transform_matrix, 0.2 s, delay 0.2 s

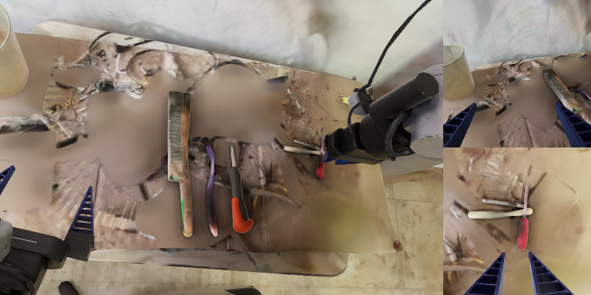R 309 -215 74, 8 0 -100, -14 -99 -1, 31. L 241 314 203, 92 -27 -28, -29 -96 -2, 103. Camera 137 198 694, 30 -25 -92, -7 -97 24
right matrix: 0.986 -0.143 0.083 0.309 -0.143 -0.990 -0.003 -0.215 0.083 -0.009 -0.997 0.074; gripper: 0.031
left matrix: 0.266 -0.288 0.920 0.241 -0.101 -0.958 -0.270 0.314 0.959 -0.021 -0.283 0.203; gripper: 0.103

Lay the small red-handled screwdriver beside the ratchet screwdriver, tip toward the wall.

right matrix: 0.985 -0.150 0.086 0.307 -0.150 -0.989 -0.010 -0.225 0.087 -0.003 -0.996 0.069; gripper: 0.030
